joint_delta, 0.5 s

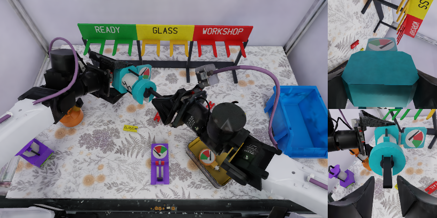R joints 48 73 47 23 10 28, 291 12 280, 77 64 -5, 55 -70 -45, 34. L joints -12 86 61 -6 22 -86, 409 127 221, 71 -52 -48, 47 -16 87, 82. Camera 14 7 708, 50 0 -87, 1 -100 1

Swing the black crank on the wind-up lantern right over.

R521531452697583477501 L510479459461505388459
